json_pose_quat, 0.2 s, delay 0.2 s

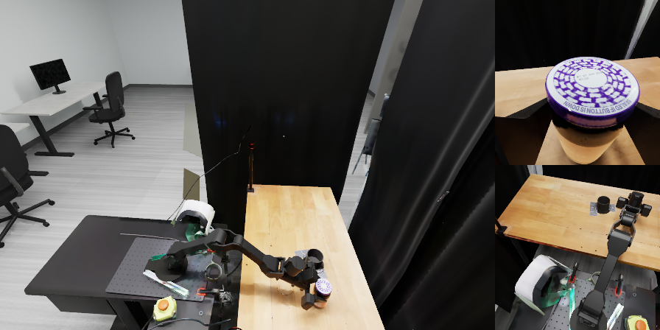R 682 -77 89, 92 -11 -37, -11 -99 0, 66. Camera 426 -616 1076, -10 82 -56, 99 12 0
{"arm": {"position": [0.682, -0.077, 0.089], "rotation": [0.033, 0.827, -0.045, 0.560], "gripper": 0.066}}

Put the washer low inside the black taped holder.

{"arm": {"position": [0.683, -0.077, 0.091], "rotation": [0.034, 0.827, -0.045, 0.560], "gripper": 0.086}}
